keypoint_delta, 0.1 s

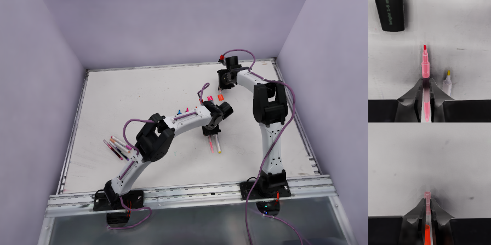R 182 868 698, -23 81 54, 97 14 20, 8. L 102 871 419, -2 95 32, 99 -3 15, 9. Camera 889, -2 87 48, 100 2 0

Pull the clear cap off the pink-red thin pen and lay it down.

R506506502509503499494501496 L498511495477500498495498500
